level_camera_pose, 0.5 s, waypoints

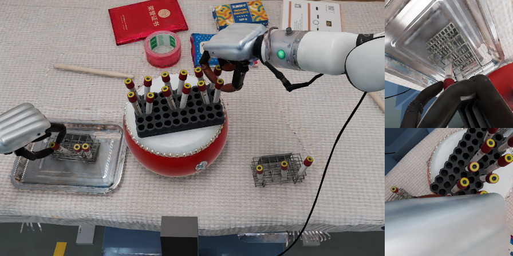R 45 513 406, -32 91 -27, -69 -2 72, 14, tips -12 96 117, -30 111 147, -27 73 82, -42 76 72, -57 80 60. L -315 647 342, 45 89 -7, 62 -26 74, 15, tips 7 100 117, 28 116 144, 27 80 87, 42 86 73, 58 86 61. Camera 722, -1 86 51, 100 2 0
R511628352468591473431498572014t500500500i500500500m500500500r500500500l500500500 L421662336545589493562474574015t500500500i500500500m500500500r500500500l500500500

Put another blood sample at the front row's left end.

R511628351468591473431498572035t499498505i500507503 L421659336543590491563477574000
